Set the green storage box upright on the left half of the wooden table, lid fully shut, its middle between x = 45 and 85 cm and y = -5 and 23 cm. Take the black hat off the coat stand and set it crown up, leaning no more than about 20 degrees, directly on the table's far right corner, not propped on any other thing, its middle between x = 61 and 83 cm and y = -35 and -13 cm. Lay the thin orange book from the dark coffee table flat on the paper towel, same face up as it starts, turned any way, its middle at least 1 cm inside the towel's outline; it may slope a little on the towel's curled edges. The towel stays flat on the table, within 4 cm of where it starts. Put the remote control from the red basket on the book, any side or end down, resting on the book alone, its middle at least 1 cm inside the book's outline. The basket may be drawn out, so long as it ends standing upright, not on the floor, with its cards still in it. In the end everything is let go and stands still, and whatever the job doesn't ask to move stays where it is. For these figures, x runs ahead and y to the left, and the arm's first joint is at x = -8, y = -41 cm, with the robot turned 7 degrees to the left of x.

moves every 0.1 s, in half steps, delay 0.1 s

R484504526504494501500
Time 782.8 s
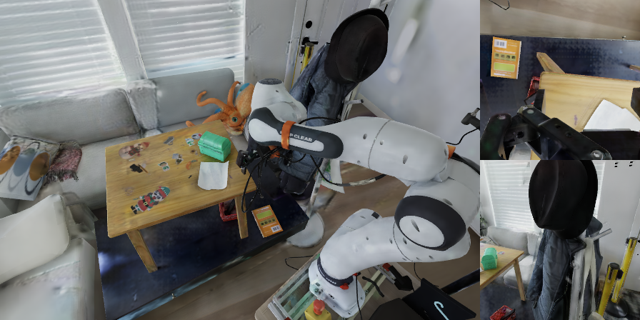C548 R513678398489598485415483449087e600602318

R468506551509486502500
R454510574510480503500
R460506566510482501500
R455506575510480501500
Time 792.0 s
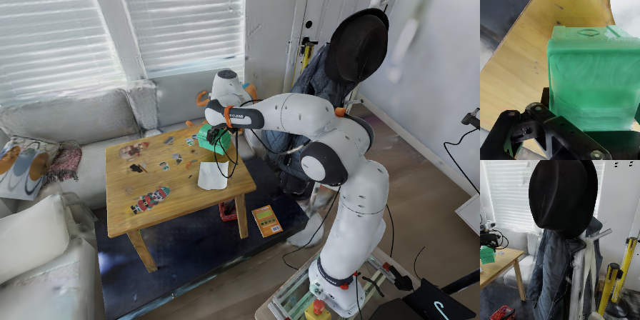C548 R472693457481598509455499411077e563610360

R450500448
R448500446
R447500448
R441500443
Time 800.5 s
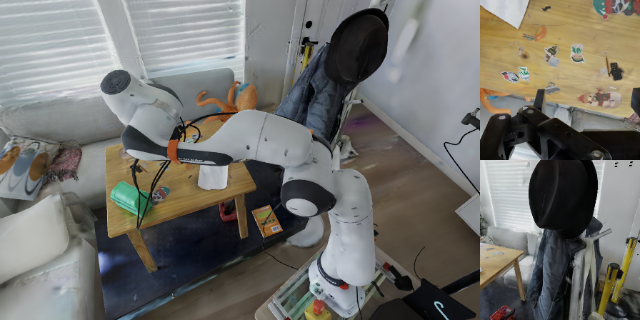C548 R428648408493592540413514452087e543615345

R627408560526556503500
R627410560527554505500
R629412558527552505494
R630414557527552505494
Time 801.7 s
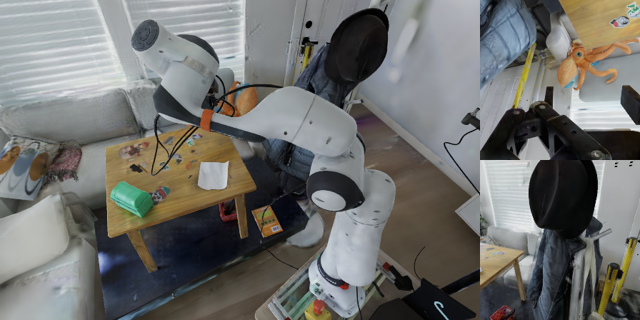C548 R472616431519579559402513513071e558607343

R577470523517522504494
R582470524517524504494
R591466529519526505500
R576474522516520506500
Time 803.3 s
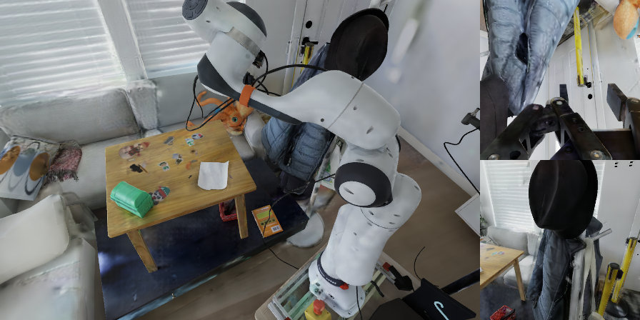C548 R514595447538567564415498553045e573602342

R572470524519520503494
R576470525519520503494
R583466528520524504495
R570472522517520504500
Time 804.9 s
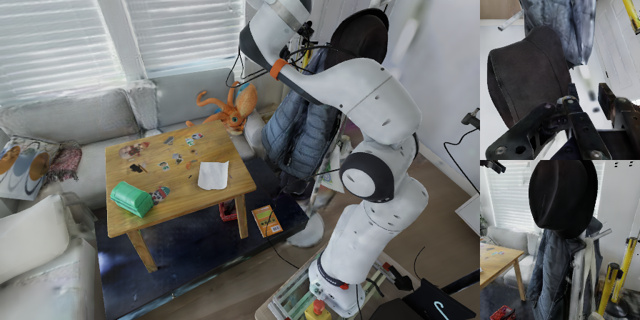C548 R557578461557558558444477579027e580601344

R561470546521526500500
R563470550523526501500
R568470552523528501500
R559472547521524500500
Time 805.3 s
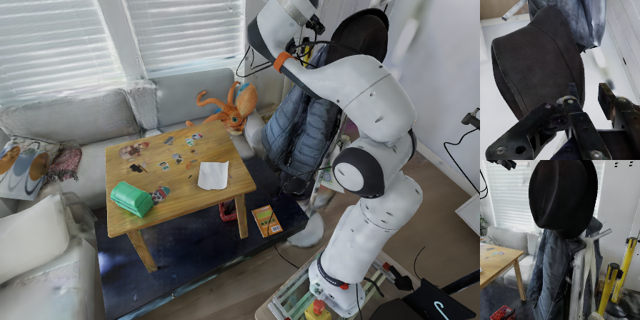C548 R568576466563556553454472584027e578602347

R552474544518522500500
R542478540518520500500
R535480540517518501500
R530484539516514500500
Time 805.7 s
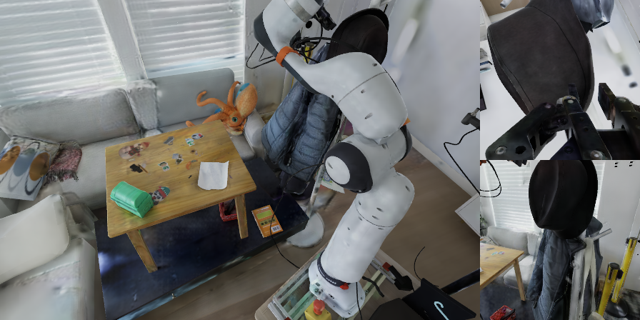C548 R577573470569554549464467587027e576603351

R524486536514512502500
R520488532512510502500
R514490530512508502500
R512490529512506502500
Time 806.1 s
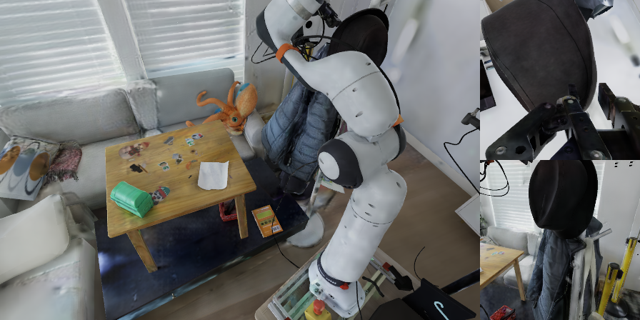C548 R582572472572552546470464588027e574605354

R514492527512506502500
R514492527512506502500
R512494526509504502500
R506494524509502502500
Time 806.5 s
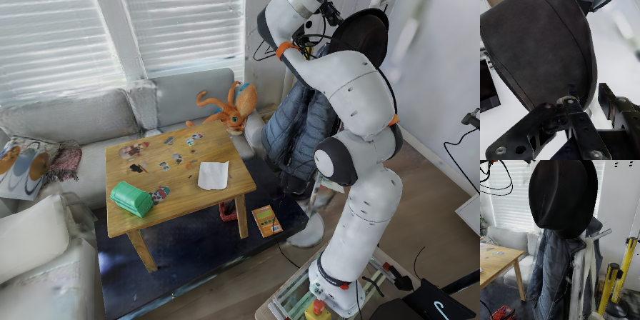C548 R584571473573552544473463589027e572605356

R502496523507502501500
R499496520507500501500
R499496520507500501500
R500496518507500501500
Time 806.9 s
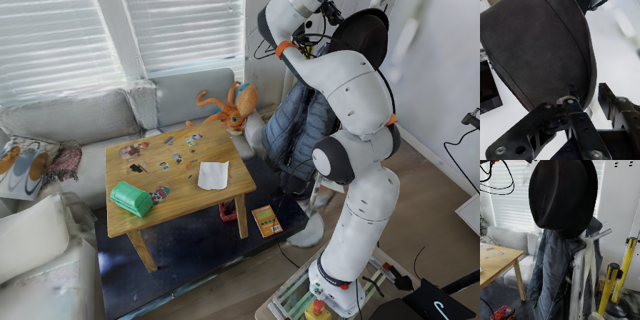C548 R584571474573552544474462589027e572606357

R500498516506500500500
R501500511
R498500506
hold
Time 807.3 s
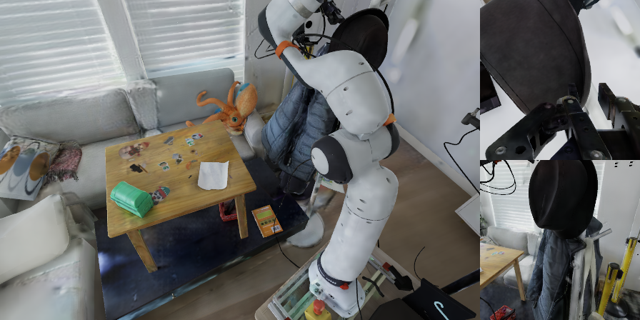C548 R585571476573551545474460588027e571606358

hold
hold
hold
hold
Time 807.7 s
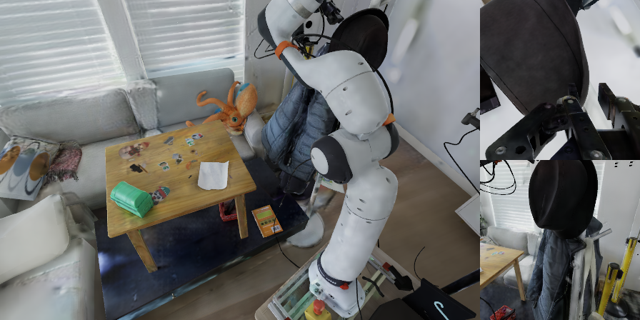C548 R584571476573551546474459587027e571606358

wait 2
R515508507
R527518518499500502500
R535524524
R539532528
R536534525
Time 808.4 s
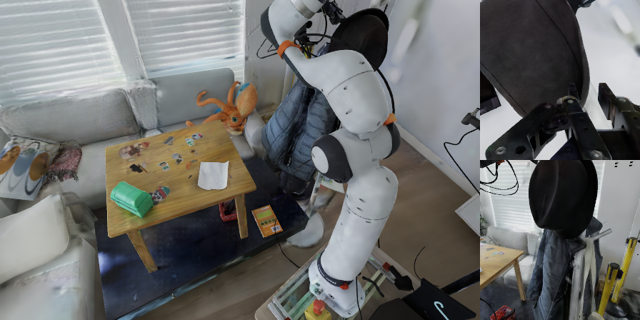C548 R587572478574551545474459588027e572606359

R532534521
R530534517
R530534514496496505500
R522528508498496506500
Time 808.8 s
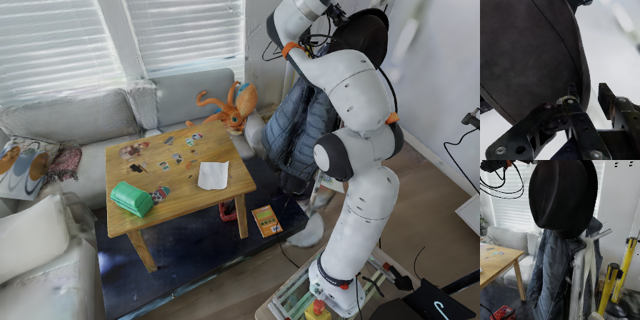C548 R592575482574550544475459588027e574606359

R515522504499496504500
R507516501
R503516500
R501514498497496503472
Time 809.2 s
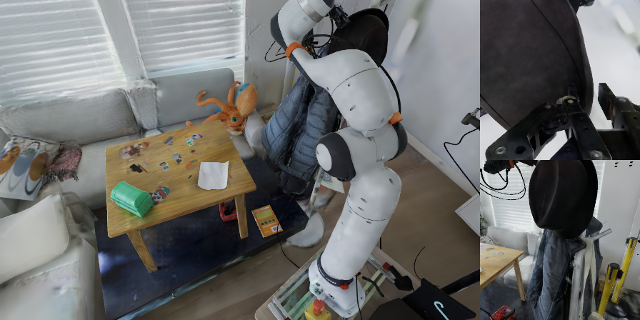C548 R594576483574551545475459588027e575606358

R501514498497496503472
R500512497499498502475
R500508497499498502486
R498504496499498502495
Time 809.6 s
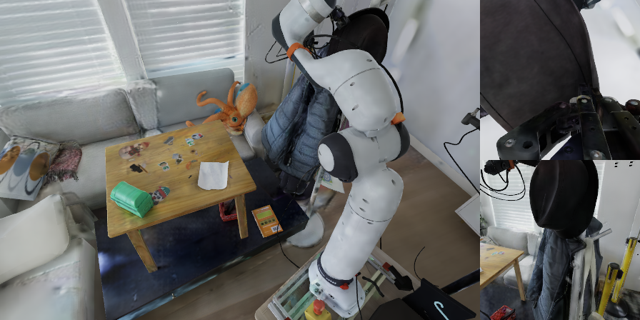C548 R594577483573552545474460588005e576605357

R498502496500500500495
R498502499500500500495
hold
hold
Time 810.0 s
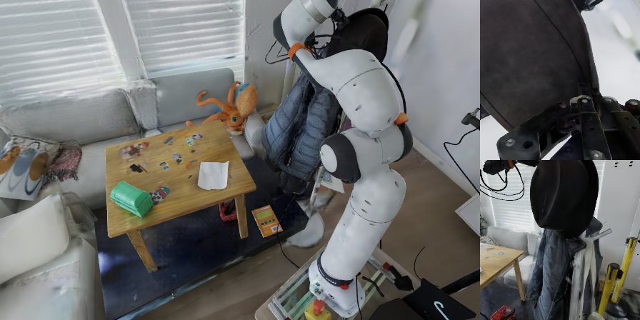C548 R594577483572552546474459587005e577605356

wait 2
R501486490
R500472482
R502460454
R504450427
R505450431
R508452426
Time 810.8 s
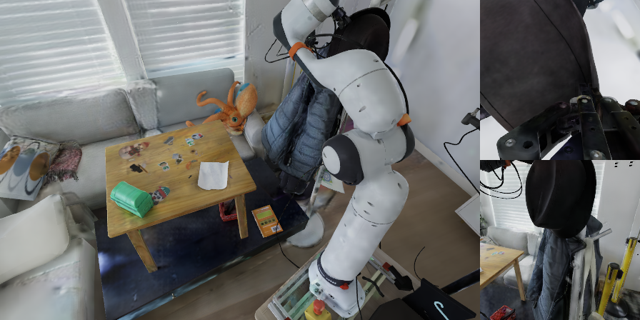C548 R594575479572553545474459588005e578604354

R509460430
R511464431
R510472448
R509474455
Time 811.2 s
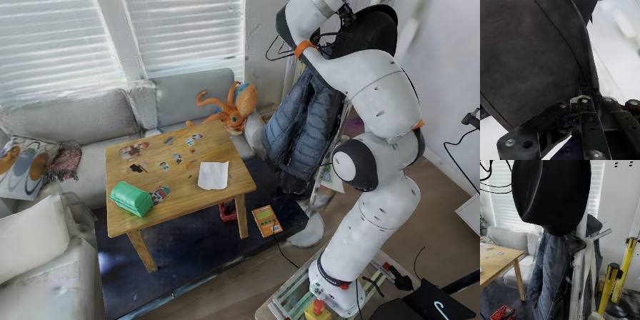C548 R594571470571554546474459588005e581602349

R508476460
R509476461500502494495
R508476462
R507474464
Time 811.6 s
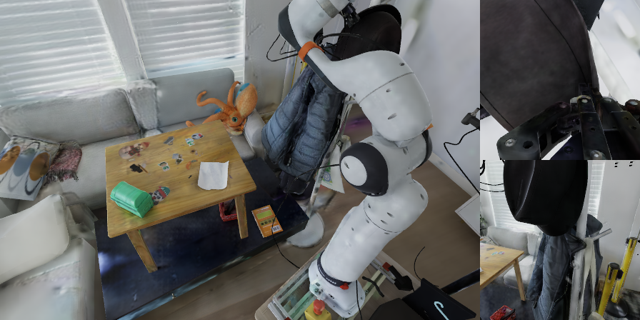C548 R594569465571554546474460588005e584601346

R507474467
R509474468
R509476468
R508476472
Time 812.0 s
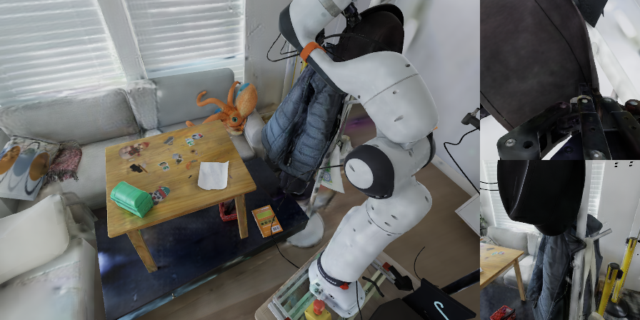C548 R594568462571554546474460588005e585601344

R508478478
R507480482
R507482485501504496495
R506482487501504496495
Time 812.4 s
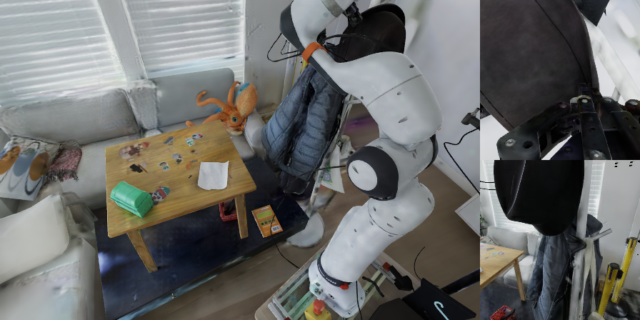C548 R595568461571554546474460588005e586601343

R506480487501504496495
R505482488
R504486493
R504490495
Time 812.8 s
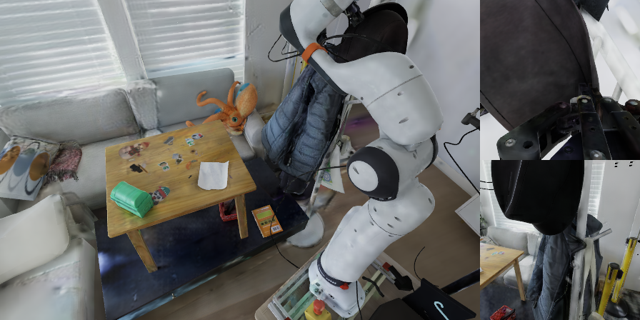C548 R595567459572553545474460588005e586601343

R503492500
R502494501
hold
hold
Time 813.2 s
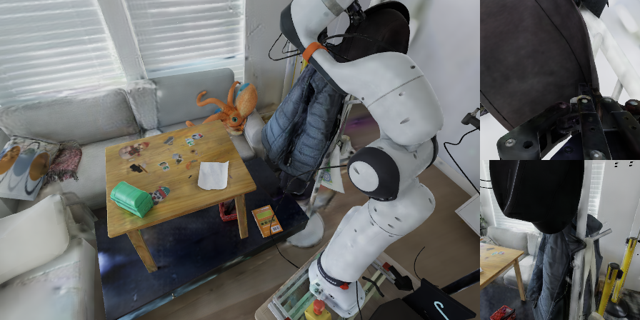C548 R595566459572553545475459588005e586601343

hold
hold
hold
hold
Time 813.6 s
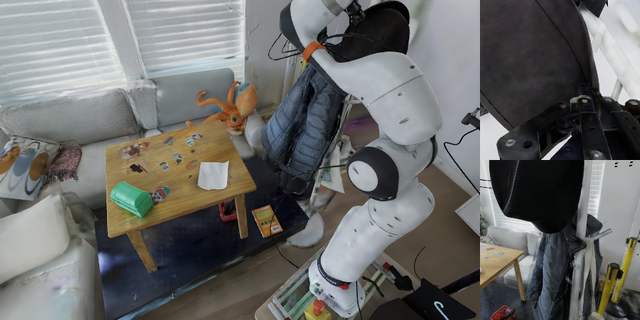C548 R595566459572552545475459588005e586601343

hold
hold
hold
hold
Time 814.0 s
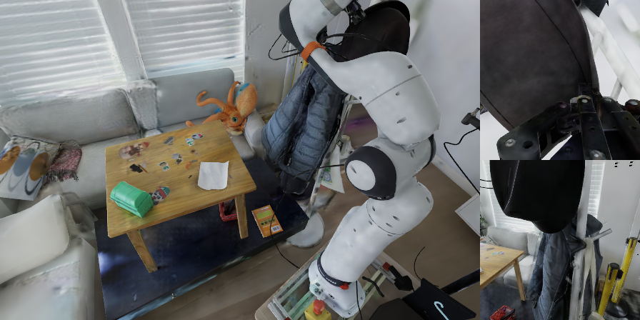C548 R595565459573552545475460588005e585601344

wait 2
R475520492497494495495
R450536484491488489495
R430552475487482484495
R442544475489484485495
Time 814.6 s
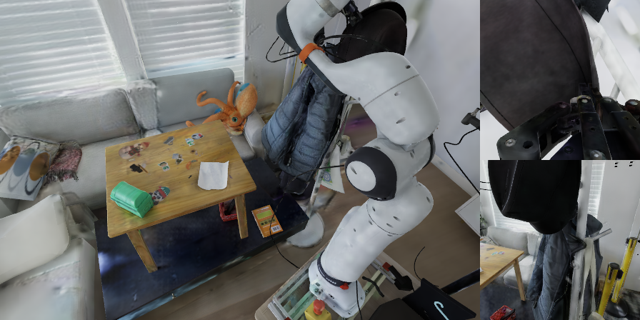C548 R592567459573552545472463589005e585601343

R442546470489484483495
R443548465489482483495
R436554462488480480495
R450544466491482482495
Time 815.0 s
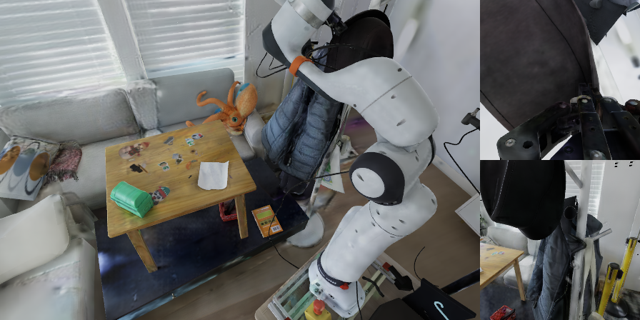C548 R582574457573550546463472589005e586601341

R449546465491482482495
R446548465490480481495
R437552460488478480495
R449542465491482482495
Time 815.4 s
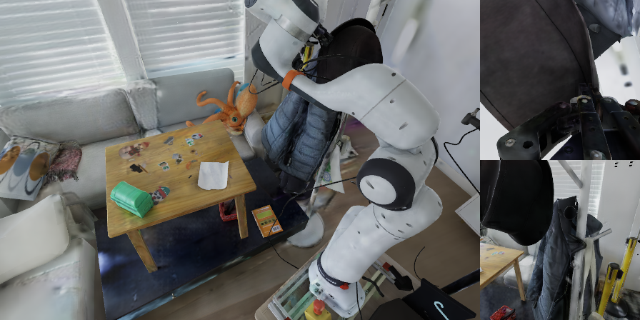C548 R572581454573548549455480587005e587600338

R447544463490482481495
R446546465490480481495
R439550464488478477495
R450540469493482481495
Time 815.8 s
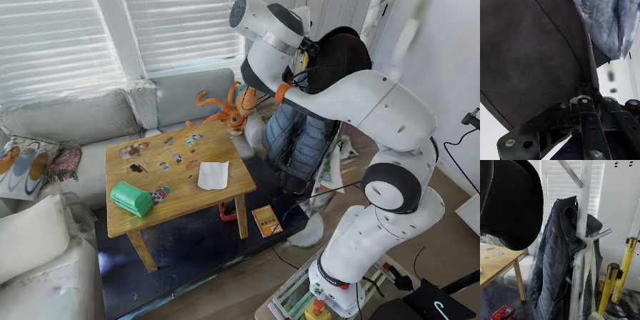C548 R562587450572546551447490584005e587600336

R448542469493482481495
R446544471491480479495
R438550471490478478495
R449540473491482482495
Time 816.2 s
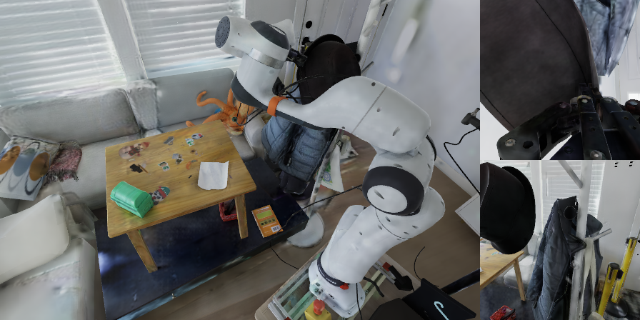C548 R553594448571544554439500580005e587600336

R446542478491480482495
R439546483490478481495
R429554485488476480495
R439546488493480484495
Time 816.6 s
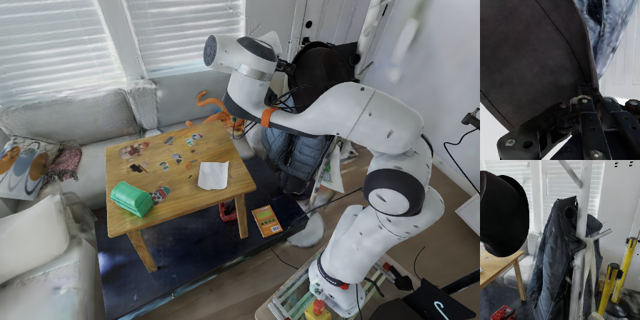C548 R545600445570542557434510574005e585600335

R434548492493478484495
R431550495490476484495
R423556495489472483495
R437546494492476485495
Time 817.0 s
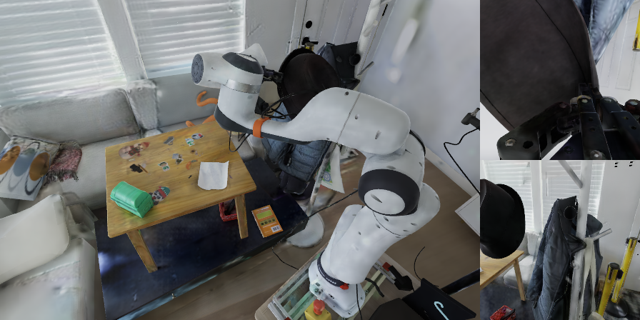C548 R535607445569539561429520567005e583600336

R434550494490476487495
R432552497489474485495
R425558499487472484495
R437550497490476487495
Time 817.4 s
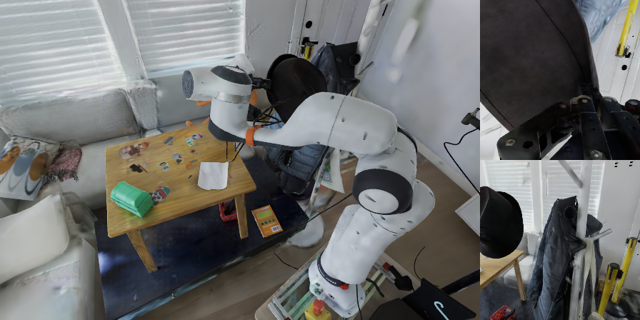C548 R525614445565538566424530558005e579601337

R436552498490476487495
R432554500489474485495
R422560503487470484495
R438550500490476487495
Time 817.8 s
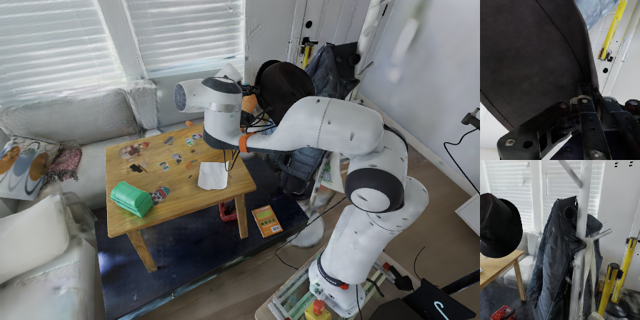C548 R516621447561537570421539548005e576601339

R436552498490476487495
R432552500490474487495
R423558501487472484495
R437546497490476487495
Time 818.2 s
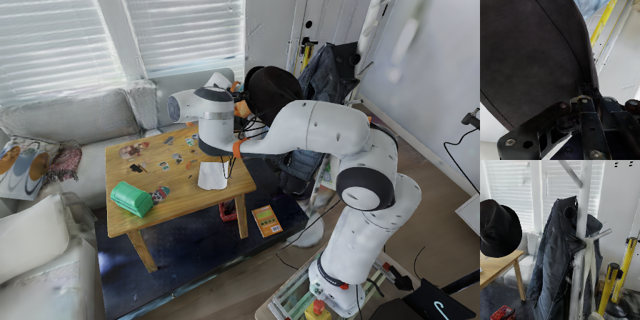C548 R506629449556537574420547537005e571602340

R436548498490476487495
R430550499490474487495
R422554500487472484495
R434544497490476487495
